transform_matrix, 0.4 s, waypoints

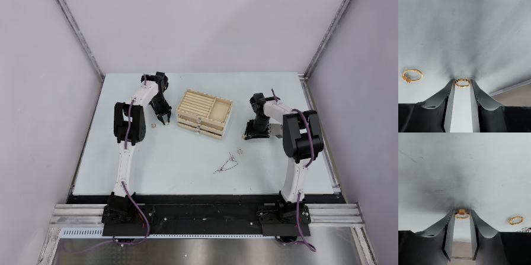R 356 -206 13, -1 -2 -100, -99 14 0, 20. L 448 194 13, 2 0 -100, 48 -88 1, 20. Camera -181 14 952, 51 1 -86, 0 -100 -1
right matrix: -0.138 -0.990 -0.007 0.356 -0.990 0.138 -0.019 -0.206 0.020 0.004 -1.000 0.013; gripper: 0.020
left matrix: 0.875 0.484 0.020 0.448 0.484 -0.875 -0.002 0.194 0.017 0.011 -1.000 0.013; gripper: 0.020

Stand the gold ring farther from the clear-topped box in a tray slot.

right matrix: -0.135 -0.991 0.001 0.351 -0.991 0.135 -0.027 -0.209 0.026 -0.004 -1.000 0.043; gripper: 0.010
left matrix: 0.872 0.490 -0.005 0.436 0.490 -0.872 0.002 0.200 -0.004 -0.004 -1.000 0.051; gripper: 0.013
